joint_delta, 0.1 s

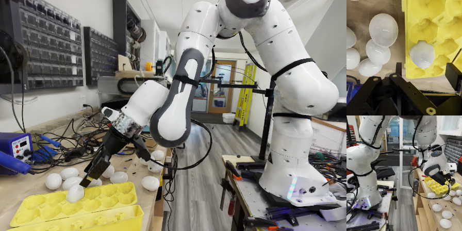R joints -13 30 21 -135 -4 200 -15, 631 131 90, 57 23 -79, -37 93 0, 65. Camera 368 566 383, 5 -98 -21, -100 -6 5

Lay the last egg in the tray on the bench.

R550559468561527504485499
